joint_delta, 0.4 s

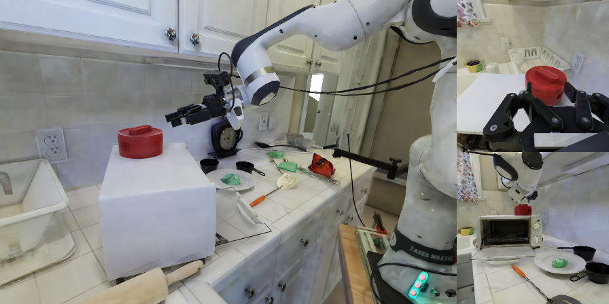R joints -4 3 -3 -122 99 131 57, 686 69 294, 68 68 -28, 71 -70 1, 66. Camera 315 636 417, 30 -90 -30, -94 -34 6

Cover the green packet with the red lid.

R484515512514513488493499
